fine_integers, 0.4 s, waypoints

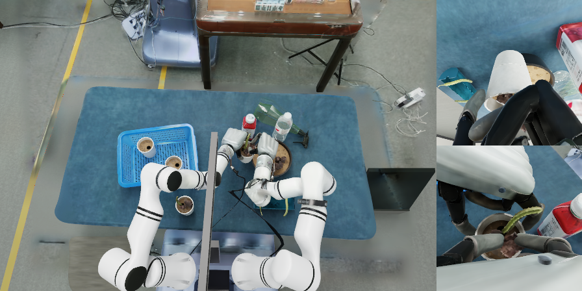R 477 -144 182, 28 61 -74, 91 -42 0, 12, tips -4 101 111, -18 109 144, -21 81 87, -36 80 73, -52 81 66. L 472 -114 154, -13 -50 -86, 96 -27 1, 71, tips 4 80 136, 16 141 148, 23 71 93, 31 80 72, 46 87 62. Camera 16 -29 1314, 38 2 -93, 1 -100 -2
47723,-14387,18202,-22094,-14079,-8517,1214,-421,10125,11071,-1834,10945,14377,-2068,8051,8694,-3607,8004,7283,-5235,8056,6629,47161,-11351,15413,21886,16616,-6015,7114,450,7954,13584,1633,14099,14824,2290,7060,9262,3072,8040,7210,4632,8742,6198

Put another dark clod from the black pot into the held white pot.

48052,-13664,17831,-22086,-14059,-8565,0,-430,10107,11128,-1834,10942,14376,-2068,8051,8694,-3607,8004,7282,-5232,8057,6621,47134,-11516,15416,21878,16602,-6033,4470,450,7942,13594,1642,14037,14826,2290,7060,9261,3071,8040,7208,4631,8743,6196
